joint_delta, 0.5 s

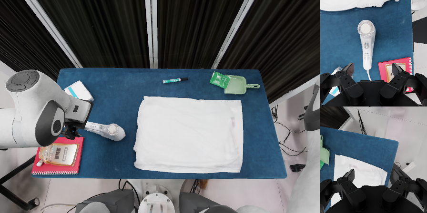R joints -91 -34 51 -139 28 114 -26, 350 -495 305, 0 0 -100, -97 -24 0, 85. L joints -1 -21 10 -158 5 136 58, 366 307 197, -2 0 -100, -99 15 2, 85. Camera 189 -5 858, 38 1 -93, 5 -100 1

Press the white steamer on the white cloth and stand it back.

R500500500500500500500501 L581334533543542306504501
